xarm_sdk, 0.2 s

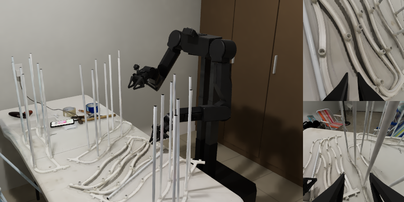R 435 -118 333, 88 22 -43, 25 -97 0, 42. L 456 131 72, 65 -20 -73, 12 -92 36, 16. Camera 1376 1486 921, -53 -78 -34, -83 56 0
right.set_servo_cartesian([434.9, -118.2, 333.3, 179.9, -64.8, 14.4])
right.set_gripper_position(356)
left.set_servo_cartesian([456.3, 131.2, 72.4, 153.7, -35.0, 23.2])
left.set_gripper_position(135)

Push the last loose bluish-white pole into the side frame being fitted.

right.set_servo_cartesian([430.7, -102.0, 355.8, 181.4, -66.5, 15.9])
right.set_gripper_position(359)
left.set_servo_cartesian([464.8, 143.0, 85.1, 150.3, -32.9, 30.4])
left.set_gripper_position(134)
